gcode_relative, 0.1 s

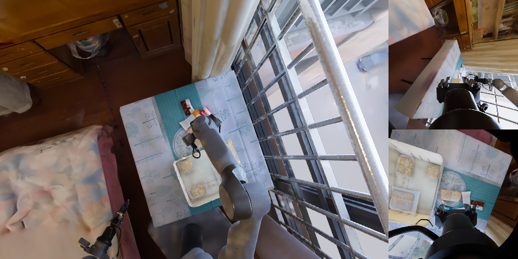R 473 -424 107, 5 0 -100, 100 -1 5, 78. L 416 48 156, 38 -82 -43, 18 -39 90, 46. Camera 413 -333 1361, 7 -6 -100, -62 -79 1

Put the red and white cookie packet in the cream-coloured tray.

T1 G91 G1 X7.1 Y-10.8 Z-5.7 A-0.3 B0.2 C1.3 S77.5
T2 G91 G1 X0.0 Y0.0 Z0.0 A0.0 B0.0 C0.0 S46.0
